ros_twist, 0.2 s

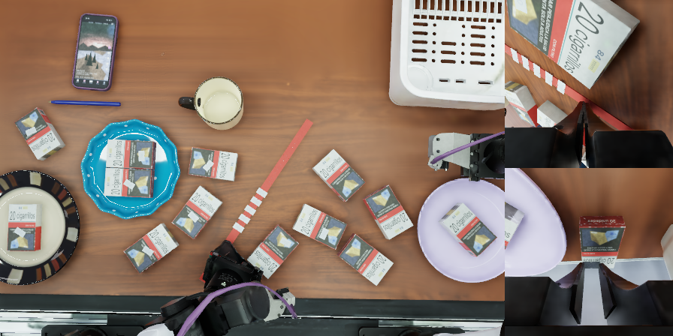R 348 -451 64, 1 -2 -100, 100 -6 1, 19. L 184 45 15, 44 -29 -85, -83 24 -51, 0. Camera 278 -22 844, 8 2 -100, 0 -100 -2

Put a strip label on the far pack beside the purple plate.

right_twist: {linear: {x: 0.002, y: -0.012, z: -0.041}, angular: {x: 0.02, y: 0.02, z: 0.01}}
right_gripper: {position: 0.007}
left_twist: {linear: {x: 0.000, y: 0.002, z: 0.000}, angular: {x: 0.00, y: 0.00, z: 0.00}}
left_gripper: {position: 0.000}
